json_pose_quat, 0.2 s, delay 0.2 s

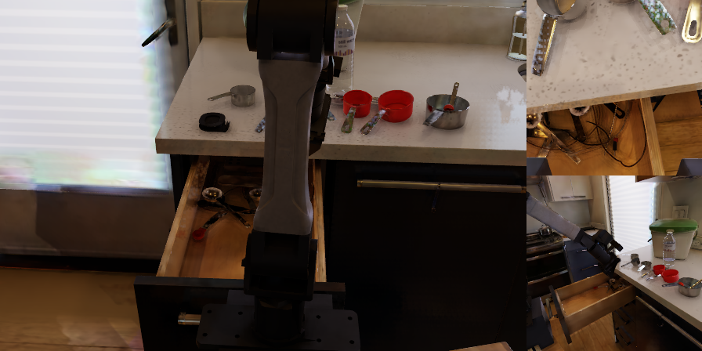R 407 -15 24, 60 4 -80, -12 -98 -14, 30. Camera -543 -15 553, 85 5 -52, 6 -100 0
{"arm": {"position": [0.407, -0.015, 0.024], "rotation": [0.046, -0.946, 0.079, -0.312], "gripper": 0.030}}

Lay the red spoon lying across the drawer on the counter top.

{"arm": {"position": [0.395, 0.044, 0.020], "rotation": [0.068, -0.938, 0.088, -0.329], "gripper": 0.031}}
